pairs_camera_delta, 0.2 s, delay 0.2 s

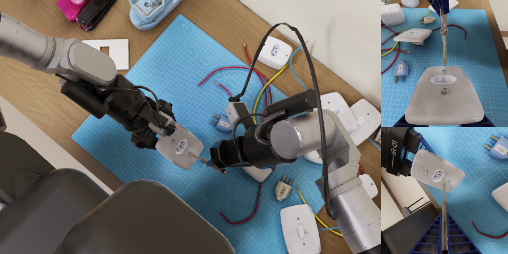R 47 80 981, -57 18 80, 81 -1 58, 10. L -33 42 1064, 65 55 52, -56 81 -15, 37. Camera 1127, 0 -18 -98

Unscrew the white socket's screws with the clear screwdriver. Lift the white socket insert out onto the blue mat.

R: position x=+6 y=+3 z=+6 rotation rx=-10.2 ry=-3.6 rz=+13.4 grip=-10 | L: position x=+0 y=+0 z=+0 rotation rx=+0.0 ry=+0.0 rz=-0.1 grip=-17
